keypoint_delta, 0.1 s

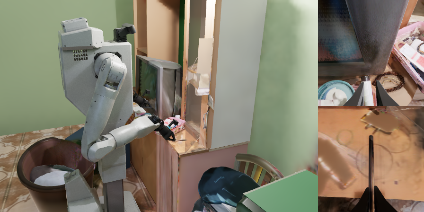R 97 841 1658, 62 74 26, 37 2 -93, 7. L -68 737 2004, 75 58 31, 38 1 -93, 15. Camera 888, 0 34 94, 100 0 0

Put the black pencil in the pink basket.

R503490508497497506496496519 L500500500502500496498500505
